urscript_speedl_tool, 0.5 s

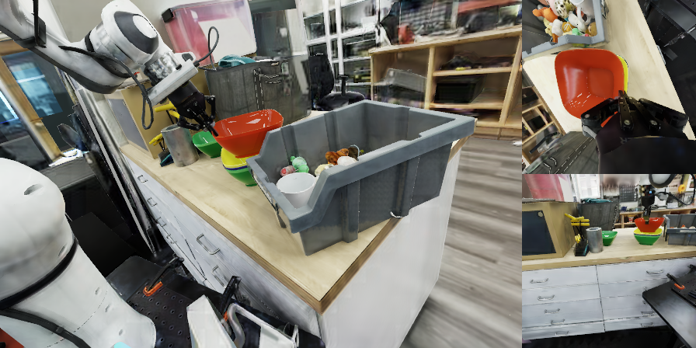R -178 183 653, 36 93 5, -92 36 -16, 3. Camera 357, -11 46 88, 97 22 0

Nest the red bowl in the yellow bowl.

speedl(in_tool([0.000, 0.025, 0.068, 0.00, 0.00, -0.01]), a=5)
rq_move(255)
